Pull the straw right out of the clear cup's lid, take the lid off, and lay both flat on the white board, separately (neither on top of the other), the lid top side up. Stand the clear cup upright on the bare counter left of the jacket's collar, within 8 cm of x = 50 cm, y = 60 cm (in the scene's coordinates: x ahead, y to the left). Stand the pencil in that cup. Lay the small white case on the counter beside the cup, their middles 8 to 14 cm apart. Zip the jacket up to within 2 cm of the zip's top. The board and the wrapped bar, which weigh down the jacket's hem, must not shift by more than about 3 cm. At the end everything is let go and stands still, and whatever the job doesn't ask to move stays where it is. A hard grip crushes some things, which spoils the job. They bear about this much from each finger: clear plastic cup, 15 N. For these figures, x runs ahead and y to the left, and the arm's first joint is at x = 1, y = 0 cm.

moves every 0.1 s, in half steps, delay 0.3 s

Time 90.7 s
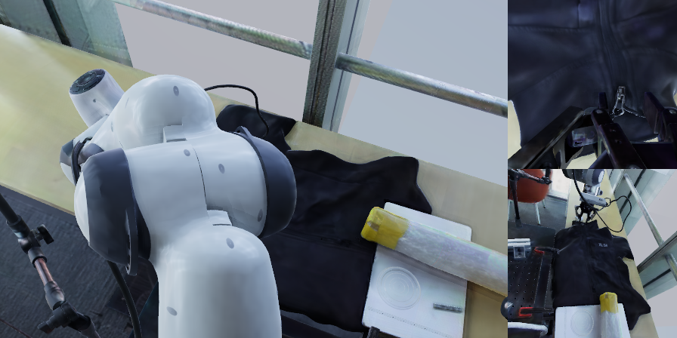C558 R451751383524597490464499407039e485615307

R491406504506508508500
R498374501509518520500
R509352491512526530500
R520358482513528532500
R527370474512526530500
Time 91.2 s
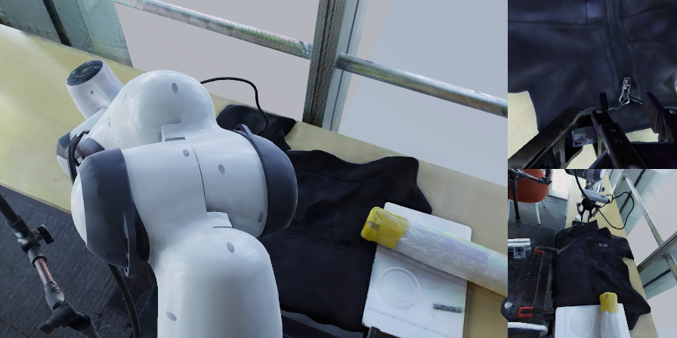C558 R450744386521597493462501407039e486611305

R522406467508520523500
R512436464506514517500
R502466466502508510500
R496486469501504506500
R494494474
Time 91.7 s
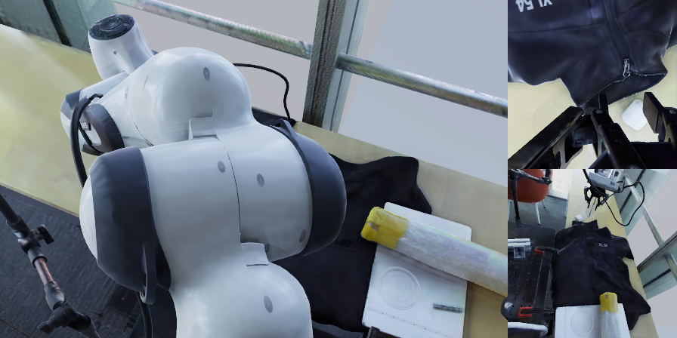C558 R453721389503600499448501415039e494597296

R495496476
R497494479
R498494481
R499492485
R499494489
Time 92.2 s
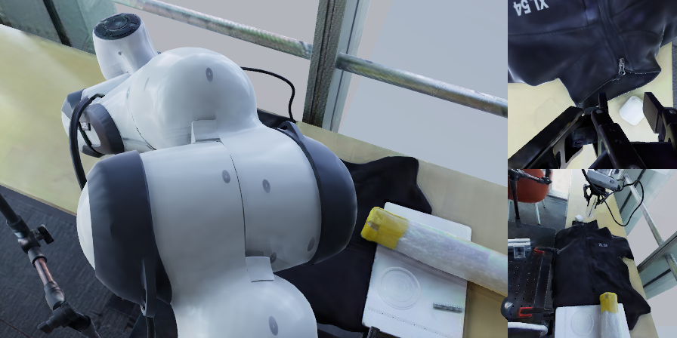C558 R453719387501600500446501416039e495594292

R499496494
hold
hold
hold
hold
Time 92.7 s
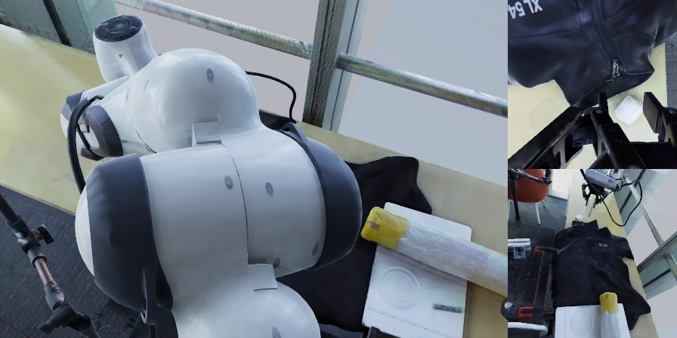C558 R453718385500600500446500416039e496593291

hold
hold
hold
hold
hold
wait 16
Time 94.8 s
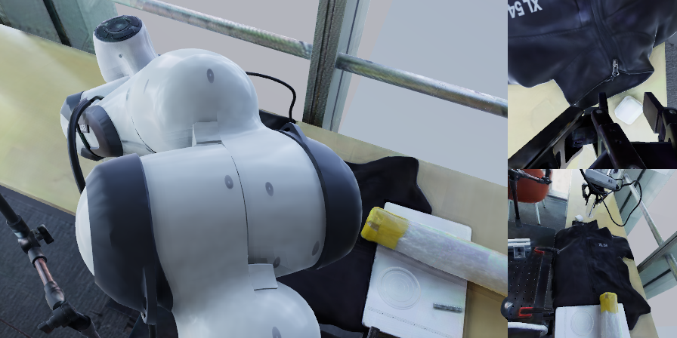C558 R452718385500600500446500416039e496593291

hold
hold
hold
hold
hold
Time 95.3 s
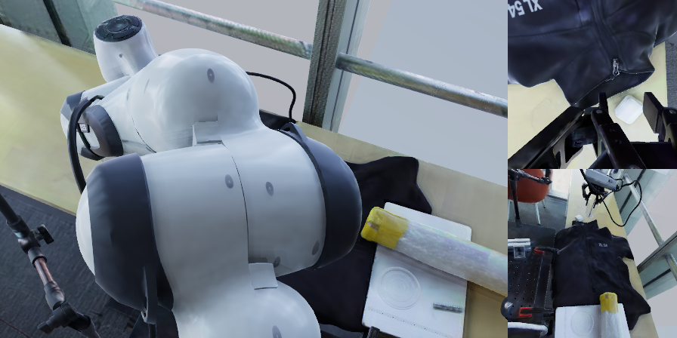C558 R452718385500600500446500416039e496593291

done
